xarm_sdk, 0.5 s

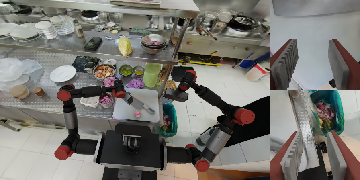R 363 -267 224, 36 -9 -93, -25 -97 -1, 23. L 366 77 145, 20 -11 -97, -61 -79 -4, 30. Camera -120 -6 920, 62 2 -79, 7 -100 3
right.set_servo_cartesian([363.4, -267.2, 224.5, -179.7, -21.7, -14.7])
right.set_gripper_position(279)
left.set_servo_cartesian([366.0, 76.5, 144.5, -177.5, -13.2, -38.5])
left.set_gripper_position(359)

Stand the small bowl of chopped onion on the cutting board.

right.set_servo_cartesian([364.7, -269.3, 222.8, -179.9, -21.6, -15.0])
right.set_gripper_position(262)
left.set_servo_cartesian([409.0, 208.9, 115.6, -180.0, -15.2, -5.1])
left.set_gripper_position(344)
